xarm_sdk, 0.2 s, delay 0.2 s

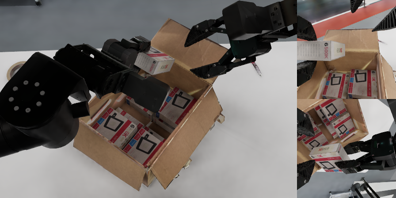R 516 -155 338, 28 61 -74, 90 8 42, 50. L 567 -54 290, 58 -43 -69, -51 47 -72, 37. Camera 156 -13 838, 48 -7 -88, -14 -99 0
right.set_servo_cartesian([516.5, -154.8, 337.8, 150.6, -31.8, 111.8])
right.set_gripper_position(452)
left.set_servo_cartesian([566.9, -53.9, 290.4, -134.0, 3.3, -129.6])
left.set_gripper_position(335)

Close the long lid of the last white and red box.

right.set_servo_cartesian([516.3, -154.7, 337.8, 150.6, -31.8, 111.9])
right.set_gripper_position(453)
left.set_servo_cartesian([567.2, -59.3, 290.5, -134.1, 5.1, -130.0])
left.set_gripper_position(177)
